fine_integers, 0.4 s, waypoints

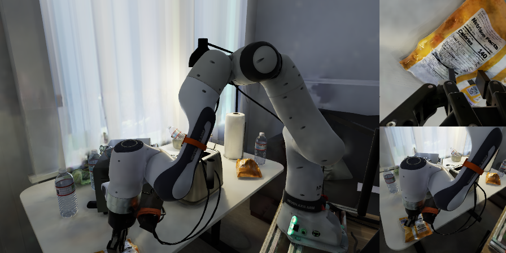R 416 472 42, 18 7 -98, -51 86 -3, 31. Camera -53 797 567, 53 -80 -26, -83 -55 0
41597,47215,4162,-7840,28455,368,3096

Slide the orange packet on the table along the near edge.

39834,45766,3834,-7871,28567,-107,3091
